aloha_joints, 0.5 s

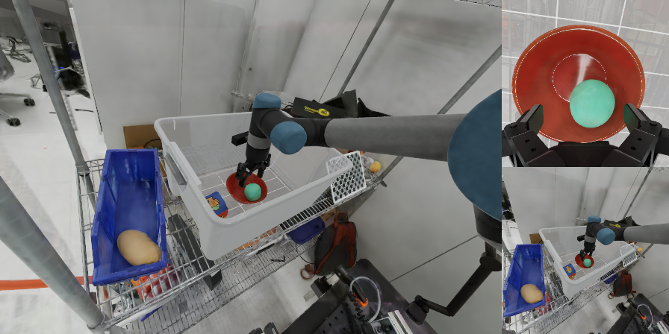R joints -191 -43 75 -116 -95 -22, 727 -22 92, -11 -6 -99, 20 -98 4, 85. Camera 370 371 571, 55 -56 -62, -53 -81 26
[-3.330, -0.753, 1.310, -2.026, -1.649, -0.379, 1.00]

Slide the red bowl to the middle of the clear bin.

[-3.376, -0.752, 1.299, -1.976, -1.590, -0.547, 1.00]
